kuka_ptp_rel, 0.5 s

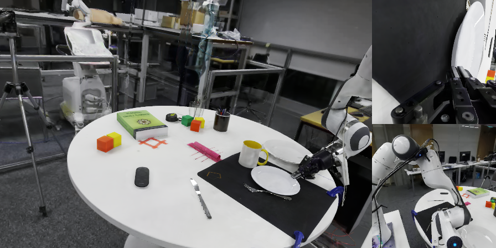R joints -10 41 -28 -128 82 102 -77, 448 -115 25, 37 76 -53, 23 48 85, 4. Camera 161 846 547, 65 -66 -38, -66 -74 13

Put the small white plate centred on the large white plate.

PTP_REL {A1 0.23, A2 -0.15, A3 -0.27, A4 -0.12, A5 -0.02, A6 -0.20, A7 0.08}
GRIP(0.0)
